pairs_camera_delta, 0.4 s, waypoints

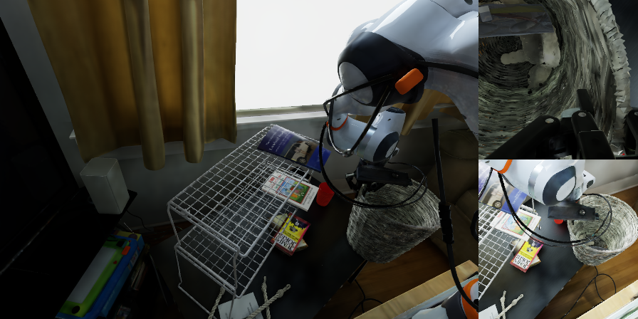R 447 132 882, 3 80 59, -97 -13 22, 19. Camera 868, 5 -79 -61

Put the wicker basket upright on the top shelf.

position x=+0 y=-1 z=-2 rotation rx=-0.1 ry=+0.2 rz=+0.1 grip=-19
